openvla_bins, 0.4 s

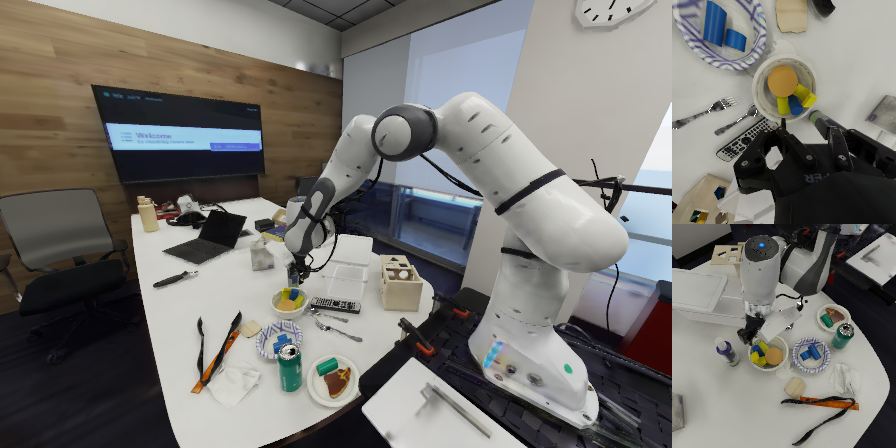R -159 216 915, -11 87 47, -70 -41 59, 60. Camera 650, 2 -94 -34

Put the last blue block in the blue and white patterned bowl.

125 152 141 128 128 128 175
